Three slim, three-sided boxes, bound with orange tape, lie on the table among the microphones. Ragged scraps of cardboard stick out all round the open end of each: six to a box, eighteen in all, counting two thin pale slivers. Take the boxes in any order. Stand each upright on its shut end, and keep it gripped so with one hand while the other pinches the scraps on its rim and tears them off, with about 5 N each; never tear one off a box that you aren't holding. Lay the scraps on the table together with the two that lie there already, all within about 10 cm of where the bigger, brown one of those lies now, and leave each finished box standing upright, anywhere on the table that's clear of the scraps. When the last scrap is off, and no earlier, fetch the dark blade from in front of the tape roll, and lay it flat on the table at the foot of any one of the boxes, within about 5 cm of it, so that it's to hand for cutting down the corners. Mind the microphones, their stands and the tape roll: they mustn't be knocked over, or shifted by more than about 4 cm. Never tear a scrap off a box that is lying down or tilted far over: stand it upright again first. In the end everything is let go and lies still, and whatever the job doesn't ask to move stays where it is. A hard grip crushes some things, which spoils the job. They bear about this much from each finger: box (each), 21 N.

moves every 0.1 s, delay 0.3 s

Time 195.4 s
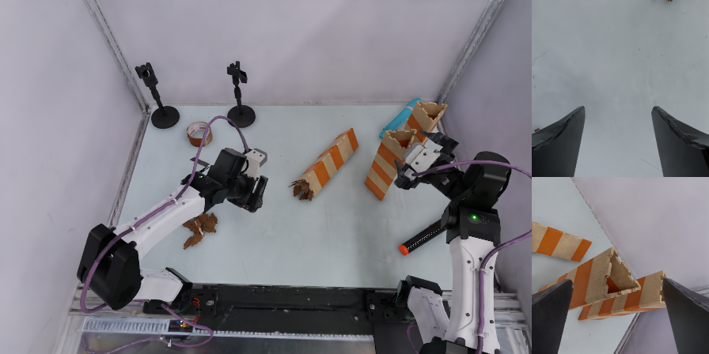C558 R576659368448517584549425545085 L480712362541578546583489445061

R464544538487488456500 L424491475506475507500
R464546538488486458500 L425492476507475507500
R468550539488483460500 L438490485509478507500
R471556539487481463500 L449487494510481507500
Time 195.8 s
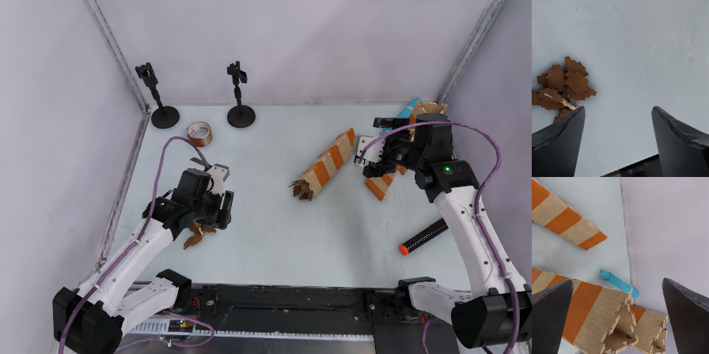C558 R561671382451552570508423563085 L457711349528580553593491465061

R477561538486477467500 L468485505510489506500
R481564536484474471500 L480487513509493506500
R488563533484473477500 L487487517509496505500
R493562531485474482500 L489485519510497505500
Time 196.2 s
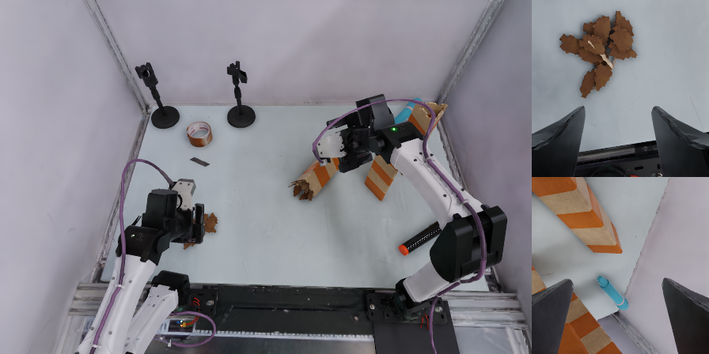C558 R549689396465578551469439572085 L440711340514579560599494485061

R499552520488481489500 L489483520511497505500
R502541512491487494500 L489483521511497505500
R505519504495493498500 L491483520511497504500
R502502502498496501500 L493483520510497502500
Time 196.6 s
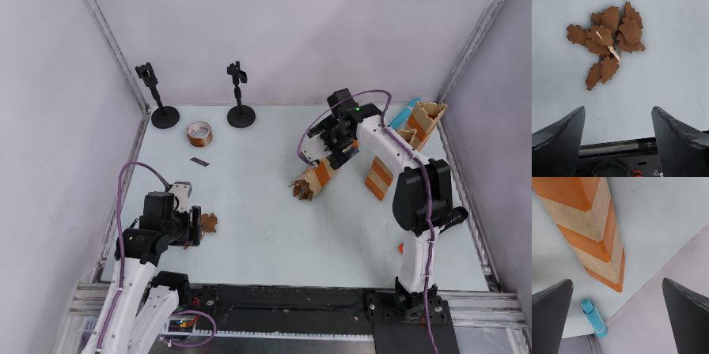C558 R544711409475592529440462570085 L439712339512580558599495487061

R499493501500497502500 L496485517509498501500
R498492499500498502500 L499486514507499500500
R498494498 L501490510505500500500
R498494498 L502495505
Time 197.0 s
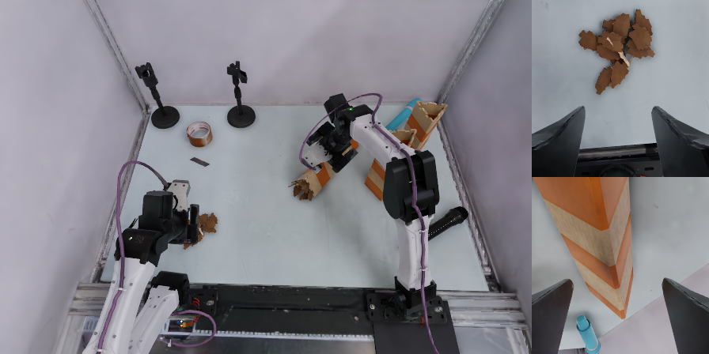C558 R545720411478595522433469568085 L436710341508578562599499489061

R498494498
R499496499 L502501498
R500498498 L501502498
R501498499 L501502498
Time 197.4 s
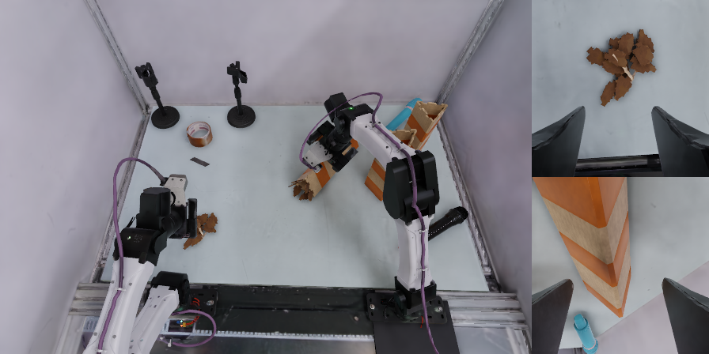C558 R545719411477595522433469567085 L436707344506574567600500490061

L501502498
L501502498
R500498500 L501501498
R500498500 L501502498
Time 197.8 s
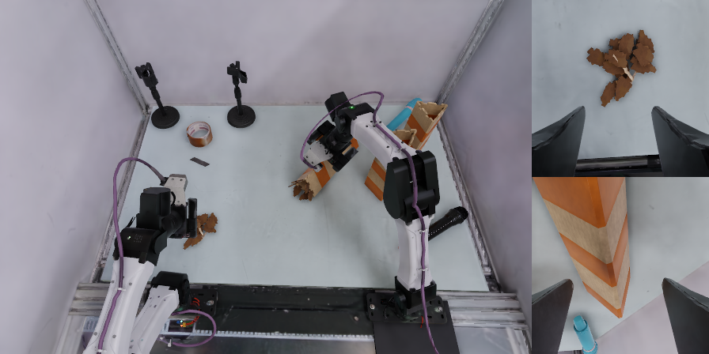C558 R545719411476595521433469567085 L436707344506574567600500490061

R500498500 L501501498
L501502498
R500498500 L501501498
L501501498
R501509501501501502500 L500501498
R501519501502502504500
R502533500501502503500
R502541499
R500537501
R499534501501501501500
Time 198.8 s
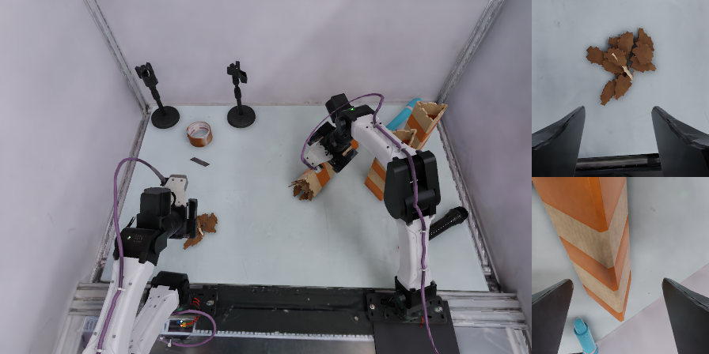C558 R545722410475595521433468567085 L436707344507575566599500490061

R499529501
R500525501499501501500
R500525499
R501527496496501500500
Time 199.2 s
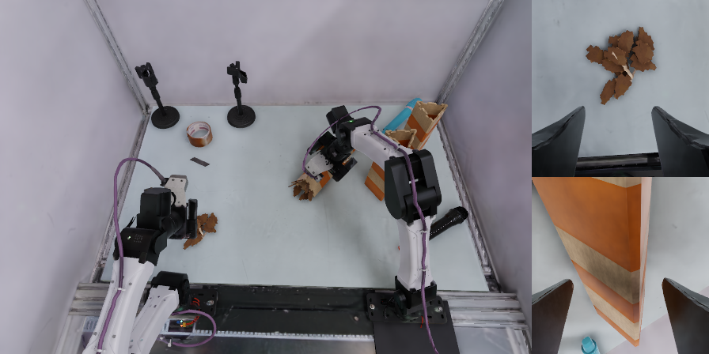C558 R546731409475594521434467567085 L436708344507575566599500490061

R502529494495501499500
R502531493495501499500
R502530493495501499500
R502529493495501499500
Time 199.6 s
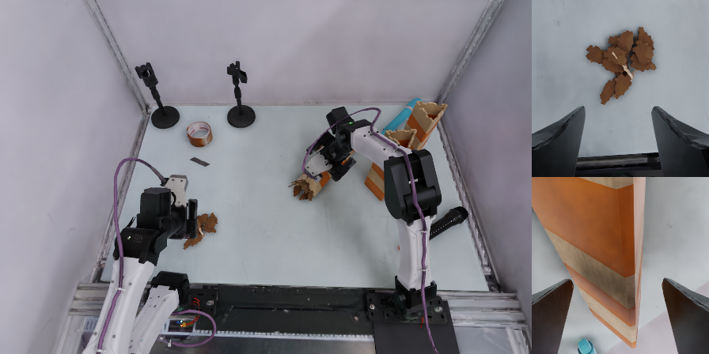C558 R545732411474593524434465566085 L436708344507575566599500490061

R502526494495501499500
R502524494495501499500
R502522493495501499500
R502514495496501499500
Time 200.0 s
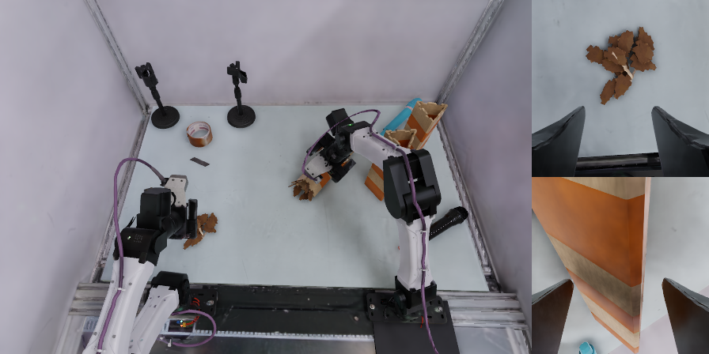C558 R546733410474594524434465566085 L436708344507575566599500490061

R501507497
R501507497
R501507497
R501507497
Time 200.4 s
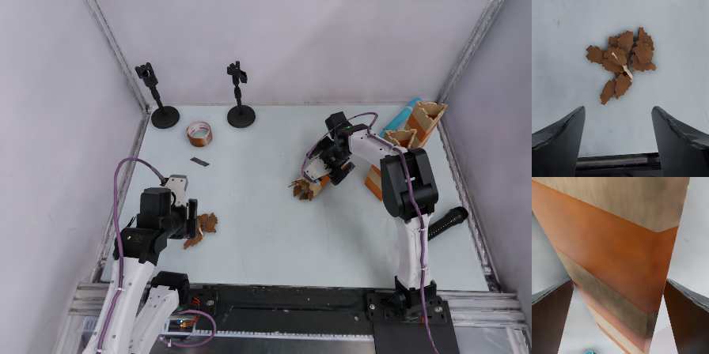C558 R546737410475594521434467567085 L436707344507575566599500490061

R501507497
R501507497
R501507497
R501507497
R501507497
R501507497
R501507497498501500494
R501507497498501500494
R501507497498501500488
R501506497498501500488
R500506497498500500488
R500506497498500500488
R500505497498500500494
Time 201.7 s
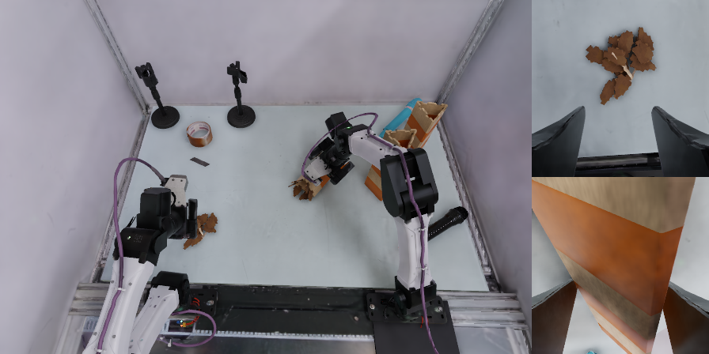C558 R546738410475594521434467568077 L436707344507575566599500490061

R500506497498500500494
R500499497499500500494
R501494496499499499504
R500484498
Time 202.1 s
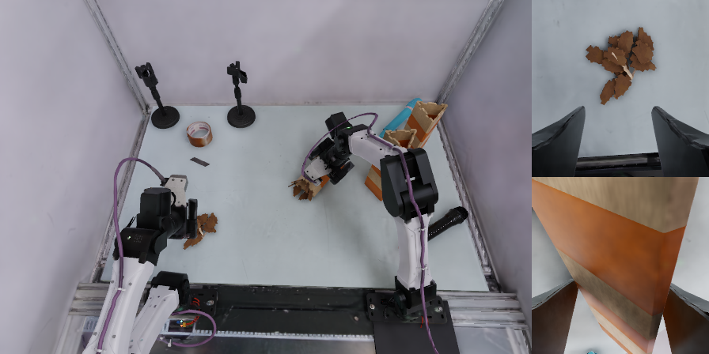C558 R546738409475594521434467568076 L436707344507575566599500490061

R500475500500499500500
R500475500
R499475502
R499477503
R499477505503499501500
R499477506504499501500
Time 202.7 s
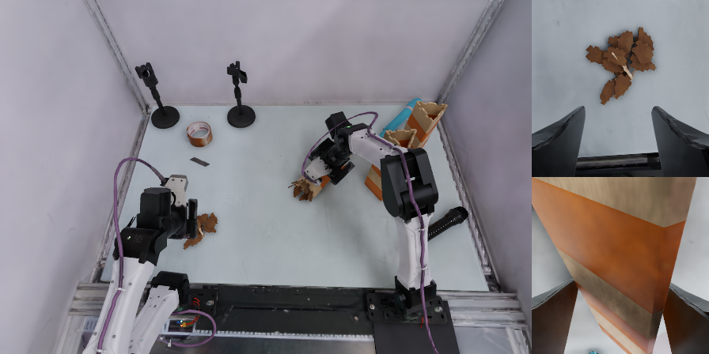C558 R546737408475595519434469569076 L436707344507575566599500490061

R498477505504499501500
R498478506504500501500
R498478507505500501500
R498480508505500501500
